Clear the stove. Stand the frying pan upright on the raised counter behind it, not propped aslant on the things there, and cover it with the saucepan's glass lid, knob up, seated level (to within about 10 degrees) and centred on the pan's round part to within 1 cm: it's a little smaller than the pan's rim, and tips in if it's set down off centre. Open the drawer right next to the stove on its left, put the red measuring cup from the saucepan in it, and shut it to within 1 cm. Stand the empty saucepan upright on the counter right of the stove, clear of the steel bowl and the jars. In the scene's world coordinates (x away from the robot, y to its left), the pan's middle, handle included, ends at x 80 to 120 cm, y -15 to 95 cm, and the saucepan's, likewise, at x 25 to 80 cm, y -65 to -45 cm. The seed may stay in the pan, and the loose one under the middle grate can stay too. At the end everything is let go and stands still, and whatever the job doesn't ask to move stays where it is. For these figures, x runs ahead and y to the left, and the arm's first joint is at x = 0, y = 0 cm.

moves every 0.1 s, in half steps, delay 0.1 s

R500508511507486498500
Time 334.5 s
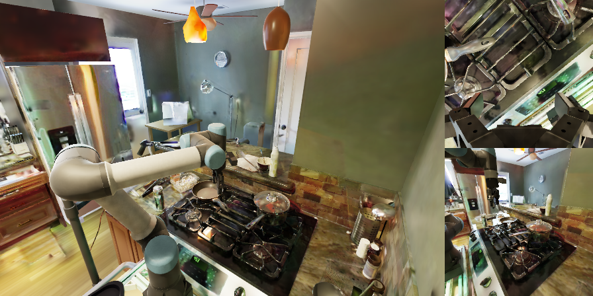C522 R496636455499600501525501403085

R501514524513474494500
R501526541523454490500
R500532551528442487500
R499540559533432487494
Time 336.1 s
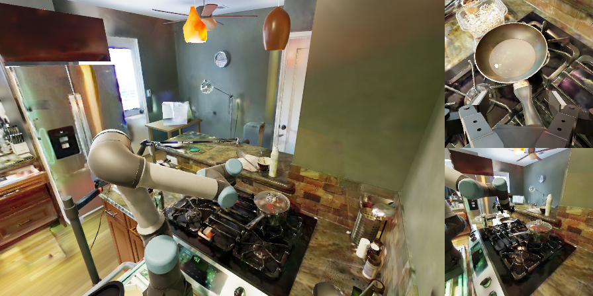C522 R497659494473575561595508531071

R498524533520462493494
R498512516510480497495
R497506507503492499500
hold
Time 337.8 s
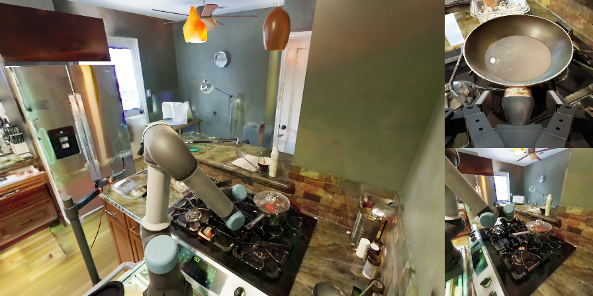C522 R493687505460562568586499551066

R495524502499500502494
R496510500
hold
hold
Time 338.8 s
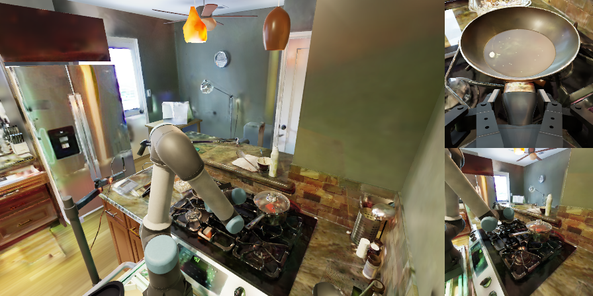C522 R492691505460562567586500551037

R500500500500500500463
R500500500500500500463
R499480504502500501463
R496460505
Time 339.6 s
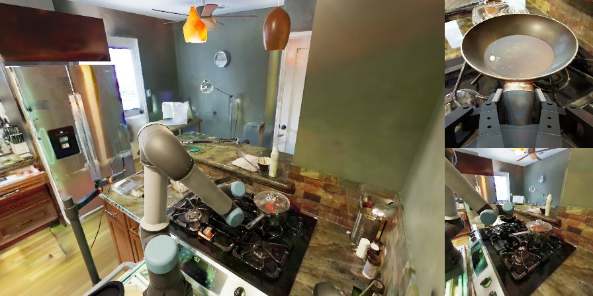C522 R491678507460561569587501550037

R501408543502518501490
R503406555503526499490
R504408563503532499490
R505414566503532499490
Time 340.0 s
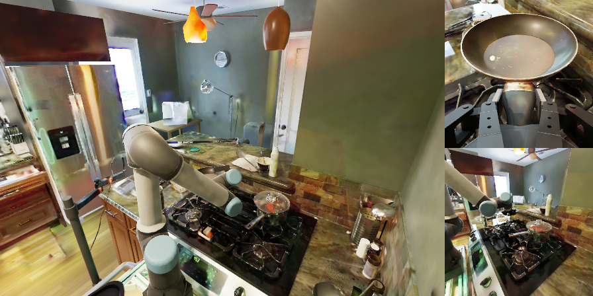C522 R491664515468560574592500539037

R505432553500526500490
R504448540500520500490
R503474520500510500490
R503486510
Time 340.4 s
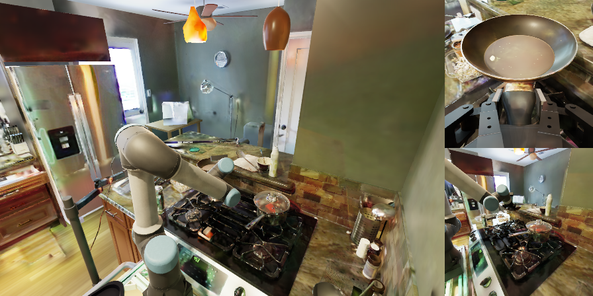C522 R491653523480560578597501524037

R501496503
R501496503
R501496503
R502496501
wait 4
R500500523500504500490
R497500548500508500490
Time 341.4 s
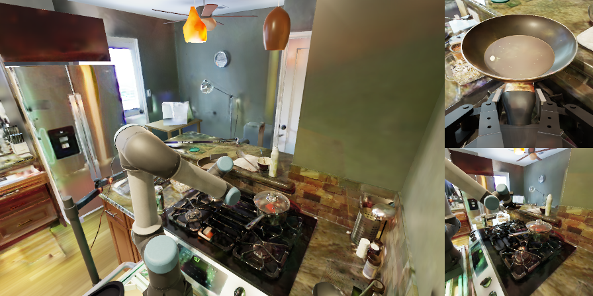C522 R491652524481560578597500523037

R492502587502514501490
R488504609502518501490
R486506632502522501490
R486506638502524501490
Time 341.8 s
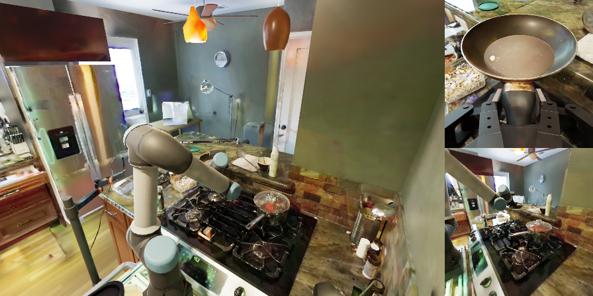C522 R490652540488559580599500514037

R484506642502524501490
R484506642502524501490
R484506642500522500490
R484506642502522501490
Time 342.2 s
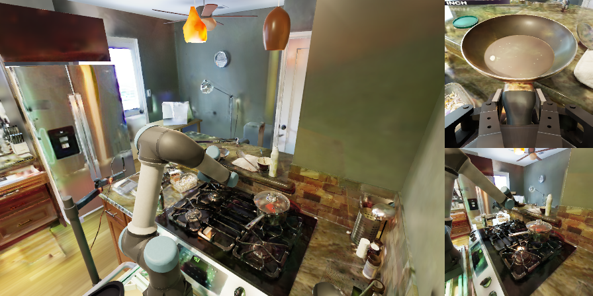C522 R488652566501558582600500499037

R484506642502522501490
R484508642502524501490
R487516624500522500490
R488526605500518500490
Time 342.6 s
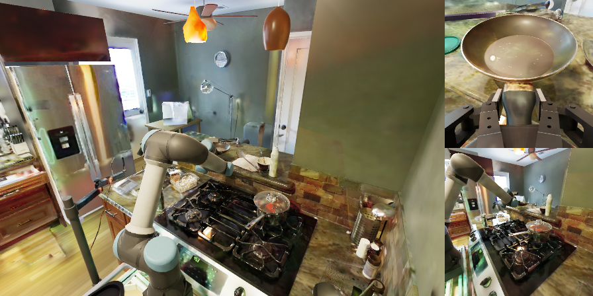C522 R485652592512556582599500485037

R493540557500510500490
R494550526
R497546501
R498538499
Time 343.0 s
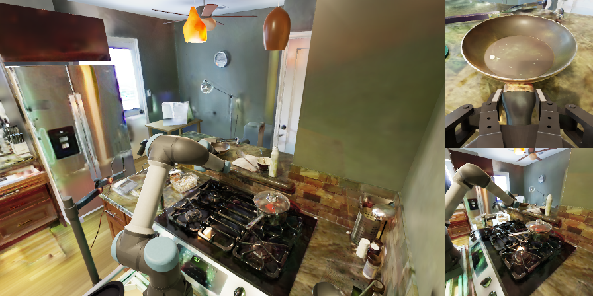C522 R484659602517556581598500479037

R499522497
R499514497
R500506500
R500506500
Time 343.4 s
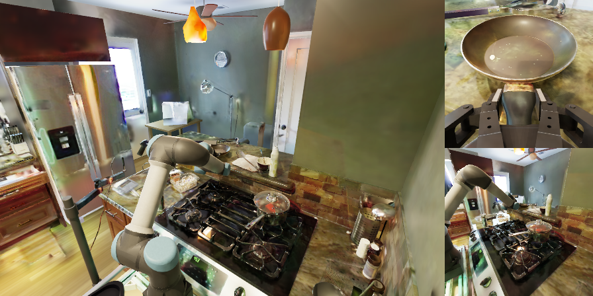C522 R484661602517556581598500479037

R500506500
hold
R500502500500500500529
R500500500500500500529
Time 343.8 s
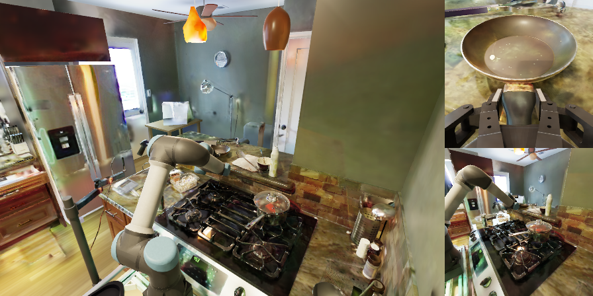C522 R484662602517556581598500479037

R500500500500500500529
R500500500500500500523
R500500500500500500511
hold
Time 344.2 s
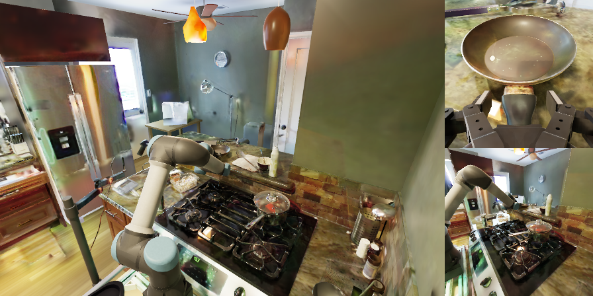C522 R484662602517556581598500479066

hold
hold
R497478490
R495456481
R495424464
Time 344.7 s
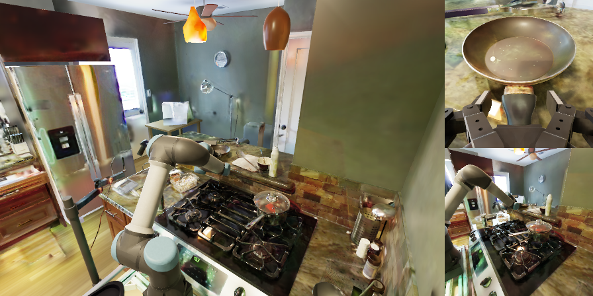C522 R484660601517556581598500479066

R499412452
R519418422497506501500
R541434400497510503500
R564466377495514502500
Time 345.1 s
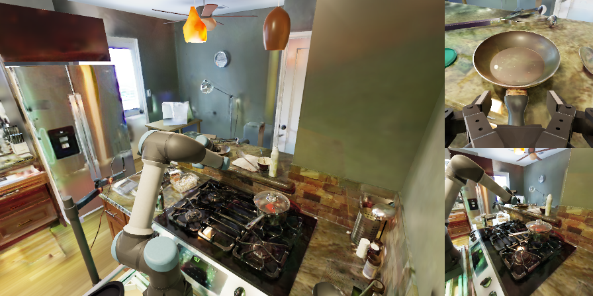C522 R485647591518557580597500477066

R576486369495516502500
R583504362492516503500
R583502361492516503500
R585502363492516503500
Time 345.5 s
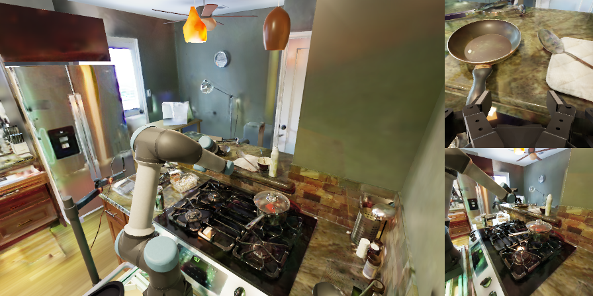C522 R497644567525561576595501468066

R583502362495518502500
R583504362495518502500
R583504361494516504500
R583504361492516503500
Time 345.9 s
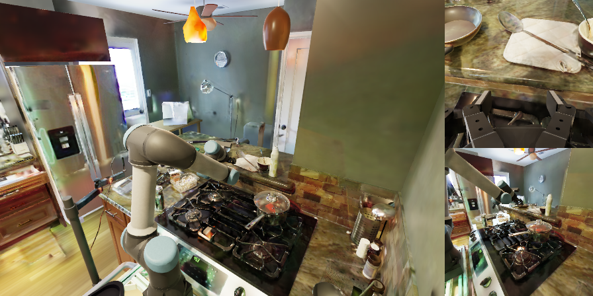C522 R514646539532565569590502457066

R583504362492516503500
R581506362493516502500
R581504362494516504500
R582504360494516504500
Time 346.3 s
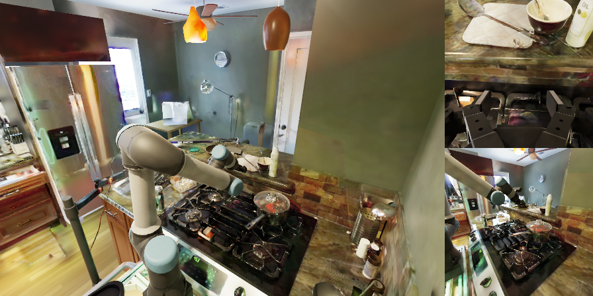C522 R529647515537568563585501448066

R581504362492518503500
R581506362493516502500
R579506361492516503500
R575506370494516504500
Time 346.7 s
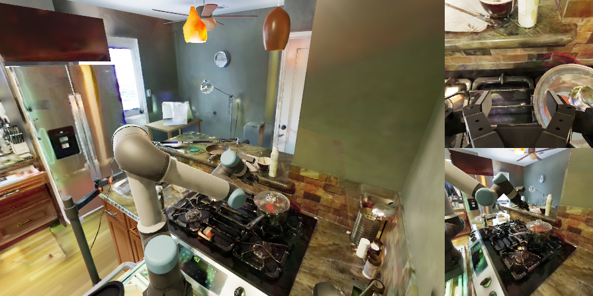C522 R543648490542572556580501439066

R569504381494514504500
R551504410496510500500
R537502433497508501500
R517502468
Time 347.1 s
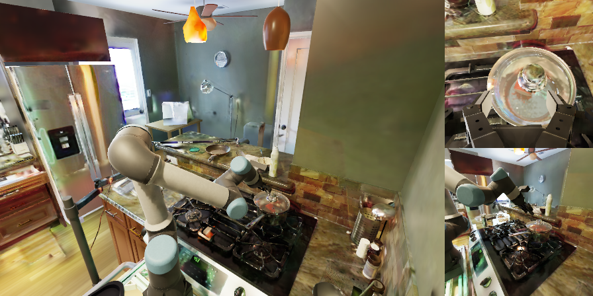C522 R553649473544574551575500434066

R508500484
hold
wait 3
R514512514
R530522529
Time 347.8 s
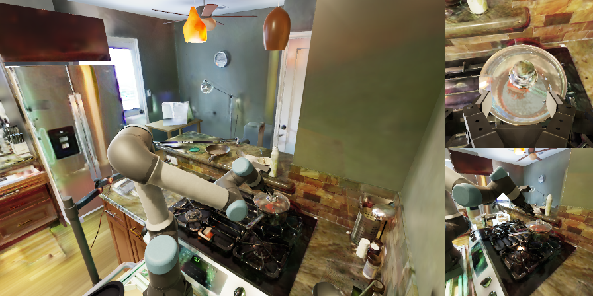C522 R555649471545574550574500433066

R552538548
R564544557
R559548553
R547548544
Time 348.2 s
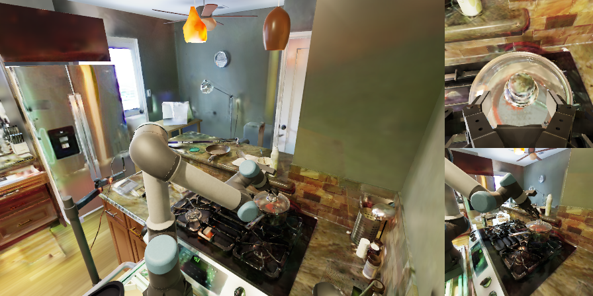C522 R564655478545574550574500433066

R529542530
R520536525
R508520514
R503508508
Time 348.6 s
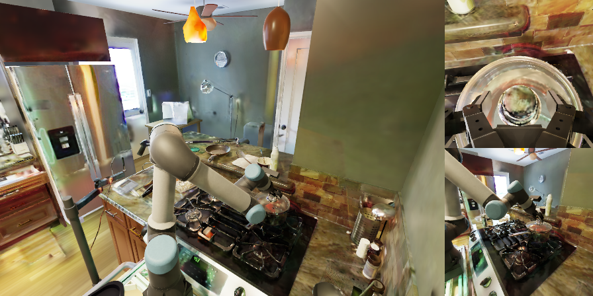C522 R569663483545574550574500433066

hold
hold
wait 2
R500500500500500500460
R500498500500500500460
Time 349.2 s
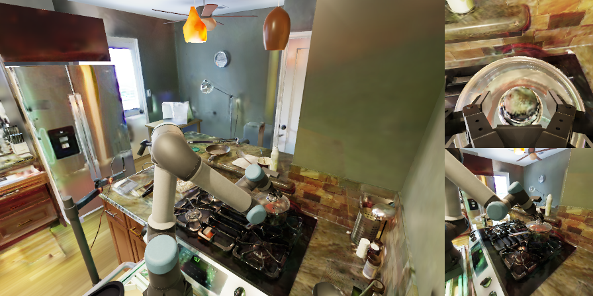C522 R569663484545574550574500433066

R500498500500500500460
R500500500500500500460
R500500500500500500460
R500500500500500500460
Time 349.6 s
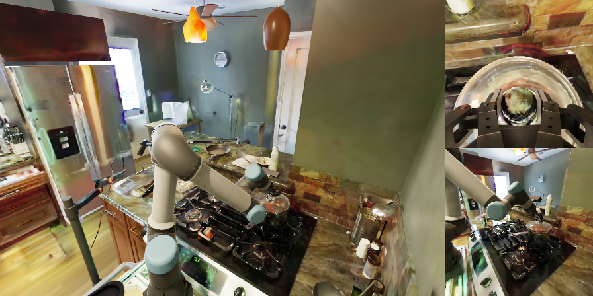C522 R569663484545574550574500433040

R500476500500500500460
R500454500
R489420511500498500490
R479402522500496500490
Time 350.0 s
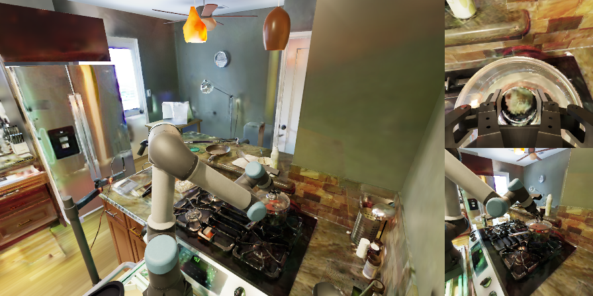C522 R569658484544575550574501433040

R451406554501490498490
R429426578501486498490
R406454601501482498490
R399466607501482498490
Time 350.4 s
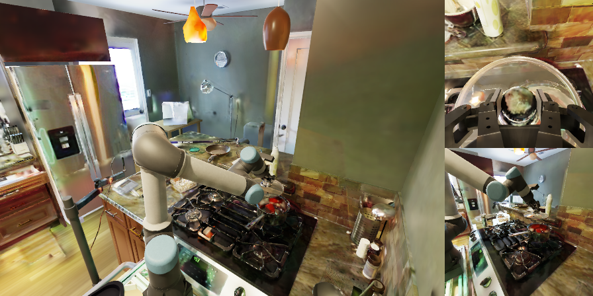C522 R560644494541575552578500438040

R397476613501482498490
R397476613501482498490
R400480616500482500490
R402482617500482500490
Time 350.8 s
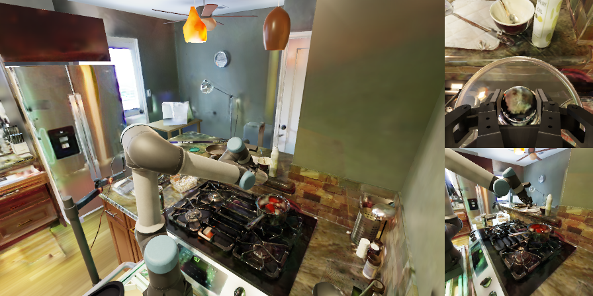C522 R541640515535574557585500447040

R409484621500482500490
R410486624500482500490
R415488628500484500490
R418488629500484500490
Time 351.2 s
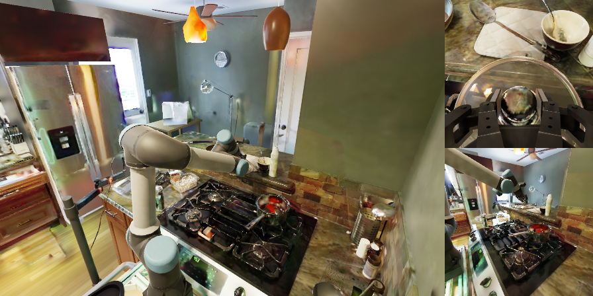C522 R524638537528575560590500457040

R424490631500484500490
R427492635500484500490
R430494638500486500490
R434496640502488501490
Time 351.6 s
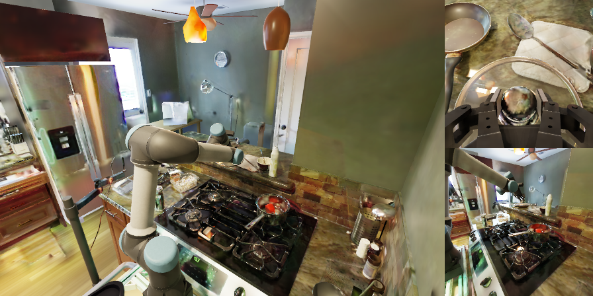C522 R508636564522575563595500467040

R437496641502488501490
R437498641500488500490
R444496630500488500490
R449498617500488500490
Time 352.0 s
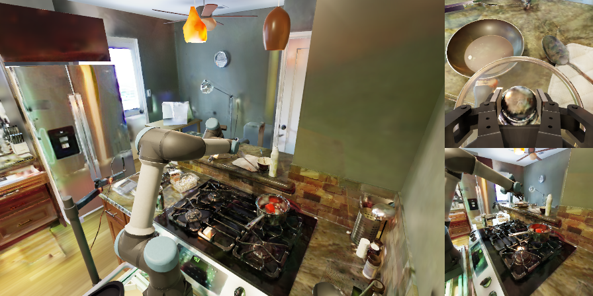C522 R498635586517575564597500474040

R462498588500492500490
R470498566500494500490
R486500531
R495500513
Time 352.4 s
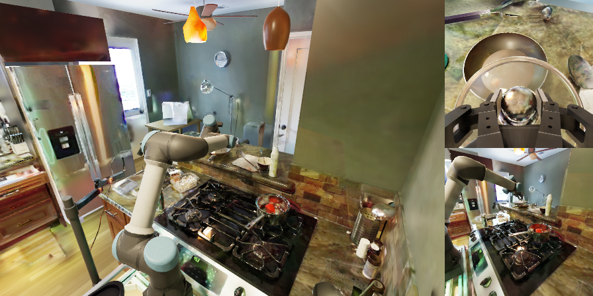C522 R491635602514575565598501479040

hold
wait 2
R499504525
R499510547
R498518578
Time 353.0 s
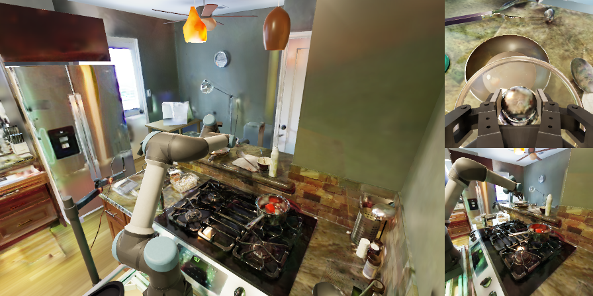C522 R491636604514575565598501479040

R499522592
R497524602
R498526600
R498530585
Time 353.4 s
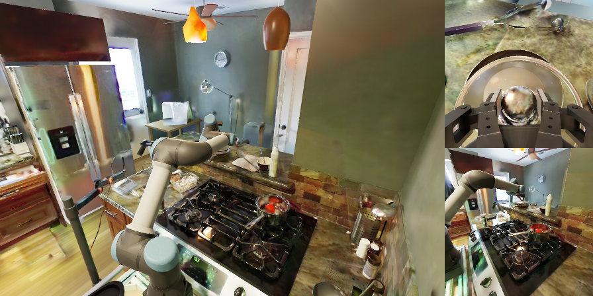C522 R491639621514574565598501479040

R499536570
R499542536
R499540515
R498532499
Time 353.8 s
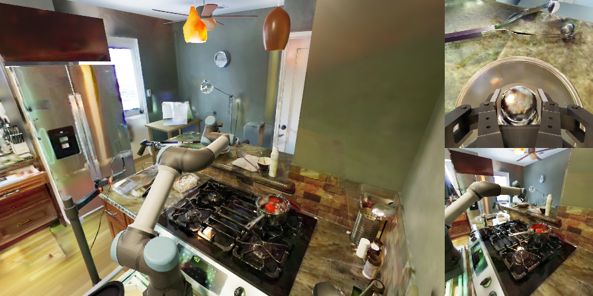C522 R491646632513574565598501479040

R499522502
R500514500
R500508500
hold
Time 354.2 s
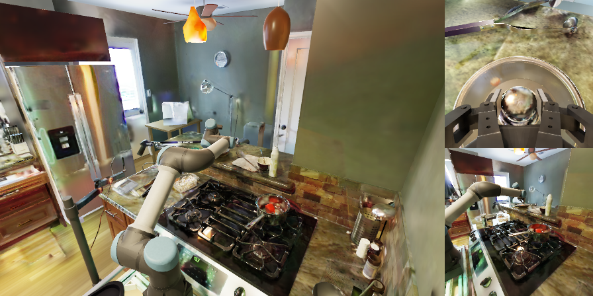C522 R491650632513575565598501479040

hold
hold
hold
R500500500500500500526
R500498500500500500526
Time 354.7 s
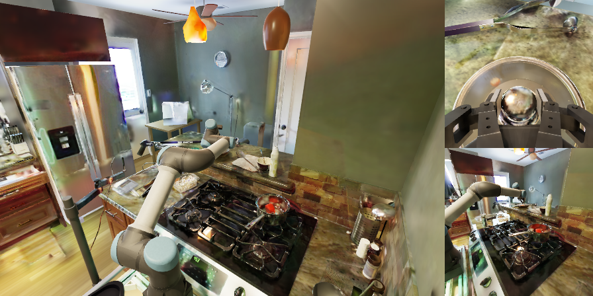C522 R491650632514575565598501479040

R500498500500500500526
R500500500500500500521
R500500500500500500509
hold
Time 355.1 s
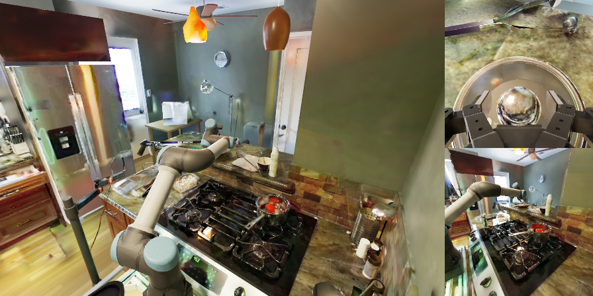C522 R491650632514574565598501479066

hold
R498484482
R498468467
R502448432
R510442414501502498500
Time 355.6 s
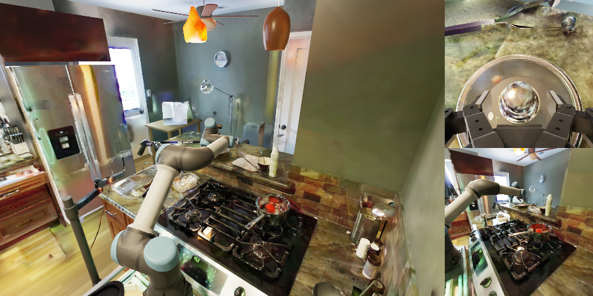C522 R490647628513575565598501479066

R525454383501506498500
R537472371503508499500
R551492357503510499500
R554498354503512499500
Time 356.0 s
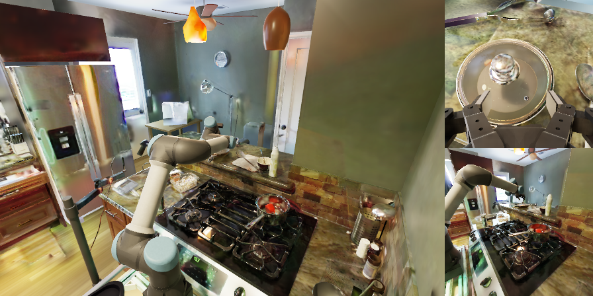C522 R494640607516574565597500476066

R557504352503512499500
R557504352503512499500
R557504352503512499495
R557504352501512498495
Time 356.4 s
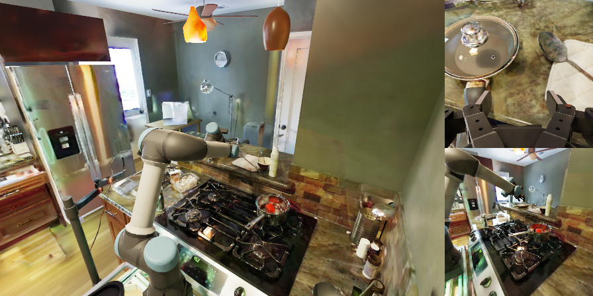C522 R503641581521573565595500469066

R557504352503512499494
R556506354503512499500
R556504354503512499500
R554506354501512498500
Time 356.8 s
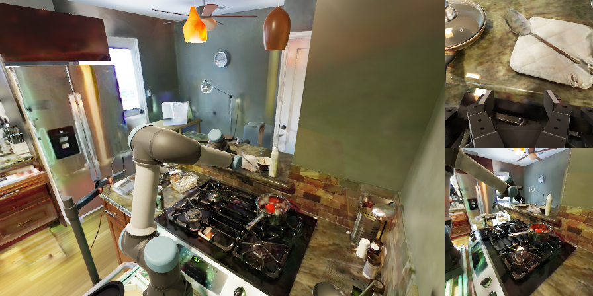C522 R513643554526573564592500461060

R555506352501512498500
R555506352503512499500
R554506354503510499500
R552506353503510499500
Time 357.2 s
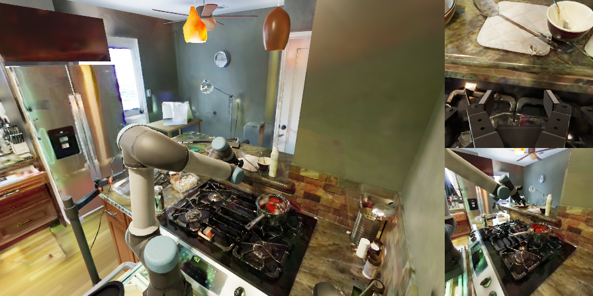C522 R522644528532572562589500455060

R552506353503512499500
R553506351503512499500
R554508354501512498495
R552508353501512498495
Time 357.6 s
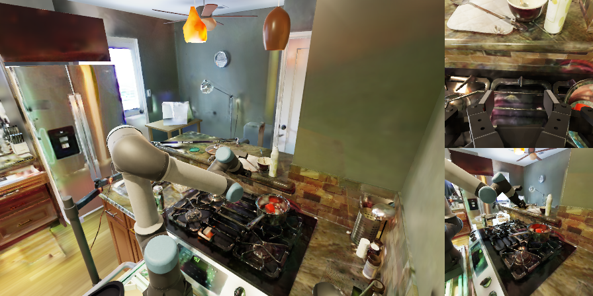C522 R531645501536571560586500449060

R552508353501512498493
R550508352503512499500
R548508364503510499500
R544508375502510501500
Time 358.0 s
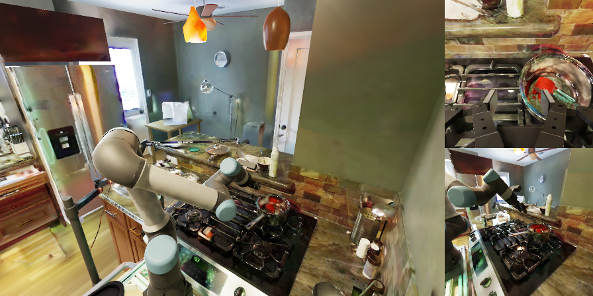C522 R541647475541570558582500442053

R534506406500508500500
R525506430
R511504466
R504502484
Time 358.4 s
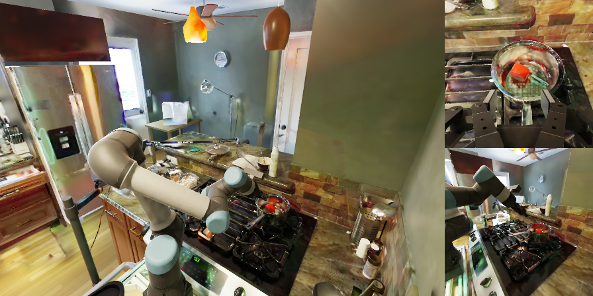C522 R546648459544570556579500439053

hold
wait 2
R504526500508502495500
R508550501515504489500
R512576502522504483500
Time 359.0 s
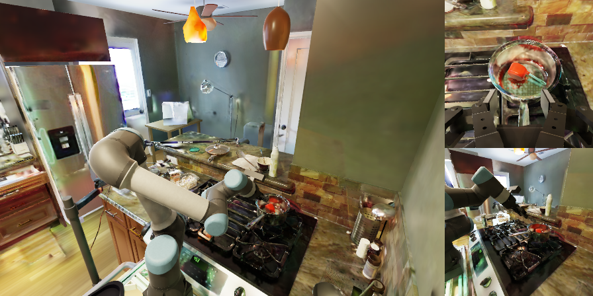C522 R547650458546567558579500438053

R512582502522504481500
R512586502522504483500
R512582502520506486500
R513574505514504491495
